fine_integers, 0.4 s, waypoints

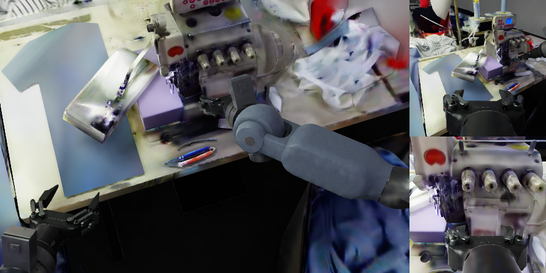R 746 -170 94, 74 0 -67, 0 -100 0, 80. L 546 193 232, 73 -42 -54, -50 -86 0, 81. Camera 133 79 1150, 43 -15 -89, -33 -94 0
74632,-17046,9409,28701,-46,12771,7959,54553,19284,23178,24661,-6669,13578,8141

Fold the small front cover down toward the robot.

75125,-17085,9037,28671,-132,12736,5186,54554,19277,23152,24671,-6671,13576,8224
